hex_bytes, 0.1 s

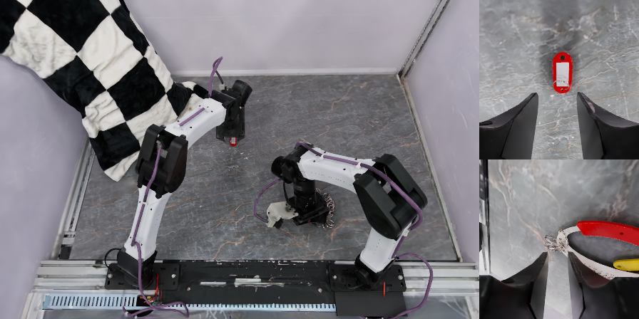R 201 922 320, 17 92 -36, -38 39 84, 21. L -55 924 608, -1 92 39, 100 1 0, 39. Camera 963, -3 87 49, 100 3 0

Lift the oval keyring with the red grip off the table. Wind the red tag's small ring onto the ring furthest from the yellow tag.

8068118198508077BDC3381680D8277FC8018079A5
